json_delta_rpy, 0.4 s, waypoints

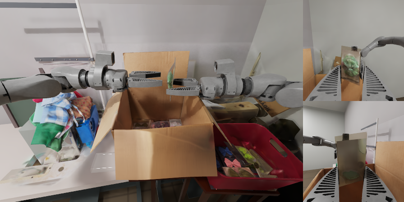R 477 -45 443, 14 99 -6, 99 -14 0, 75. L 468 6 480, 0 -100 0, -100 0 0, 68. Base. Camera 49 27 653, 84 0 -54, 0 -100 -1

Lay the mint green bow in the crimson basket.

{"right": {"position": {"x": 7.7, "y": -93.5, "z": 1.1}, "rotation": {"roll": -11.2, "pitch": -8.1, "yaw": 2.6}, "grip": 0.59}, "left": {"position": {"x": 30.0, "y": 83.6, "z": -3.6}, "rotation": {"roll": 5.2, "pitch": 1.7, "yaw": 2.8}, "grip": 0.57}, "base": {"forward": -0.3, "left": 0.2, "turn_left": 0.0}}
